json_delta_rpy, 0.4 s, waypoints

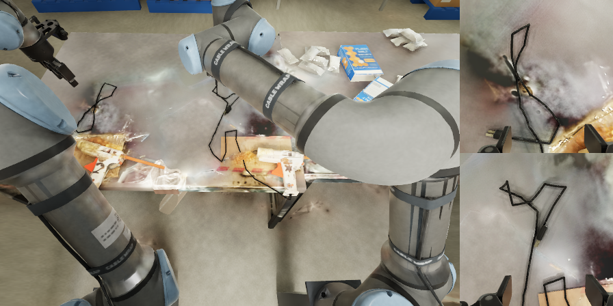R 704 -9 853, 10 -1 -99, -16 -99 -1, 75. L 725 562 856, 9 -7 -99, -56 -83 1, 75. Camera 70 6 1423, 51 -2 -86, -3 -100 1

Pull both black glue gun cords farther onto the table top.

{"right": {"position": {"x": -141.7, "y": -53.8, "z": 78.8}, "rotation": {"roll": 0.1, "pitch": 2.6, "yaw": -10.0}, "grip": 0.97}, "left": {"position": {"x": -140.4, "y": 25.6, "z": 80.4}, "rotation": {"roll": 1.7, "pitch": 2.0, "yaw": 10.3}, "grip": 0.98}}
